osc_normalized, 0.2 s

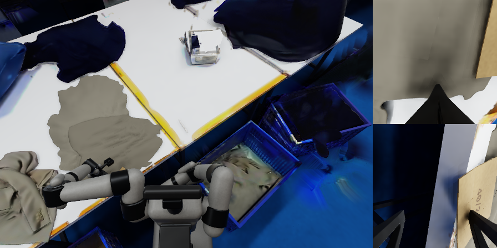R 211 302 -17, 48 60 -63, 41 49 77, 74. L 238 456 22, 1 -1 -100, -59 -81 0, 0. Camera -172 -41 1220, 55 -1 -83, -3 -100 -1

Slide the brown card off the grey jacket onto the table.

[-0.041, -0.031, -0.002, 0.000, 0.000, 0.000, -0.63, 0.000, 0.000, 0.000, 0.000, 0.000, 0.000, 1.00]
